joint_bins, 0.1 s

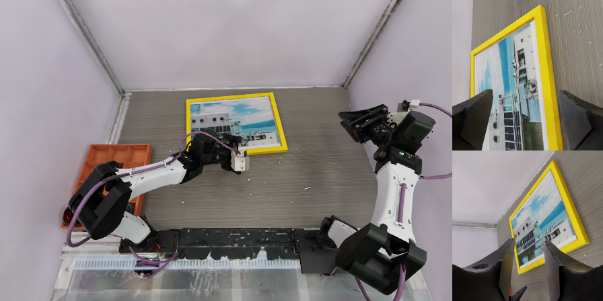R joints -32 61 51 -13 -42 47, 328 -352 282, 94 20 -29, -16 -51 -85, 34. L joints -43 88 45 17 23 58, 297 -23 150, 34 -85 -40, -74 2 -67, 76. Camera -115 14 859, 50 2 -87, 0 -100 -2

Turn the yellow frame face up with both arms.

128 128 128 128 128 128 100 128 128 128 128 129 128 221
